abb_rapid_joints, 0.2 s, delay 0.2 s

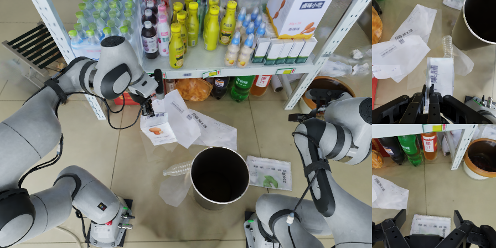R joints -6 -64 -6 -159 -1 124 -10, 348 -422 399, 49 -1 -87, 0 -100 1, 90. L joints -30 -38 7 -138 -6 104 53, 327 184 386, -1 -21 -98, -97 -22 6, 9. Camera -173 11 1138, 52 3 -85, 9 -100 2
T_ROB_R: MoveAbsJ [-6.1,-64.3,-5.9,-159.1,-0.6,123.5,-10.4], vmax, fine, tool0;
T_ROB_R: g_MoveTo 89.6;
T_ROB_L: MoveAbsJ [-30.4,-38.4,7.5,-138.3,-6.0,104.3,53.3], vmax, fine, tool0;
T_ROB_L: g_MoveTo 8.8;

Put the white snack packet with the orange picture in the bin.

T_ROB_L: MoveAbsJ [-41.0,-25.0,8.7,-119.2,-12.3,98.1,72.4], vmax, fine, tool0;
T_ROB_L: g_MoveTo 0.5;
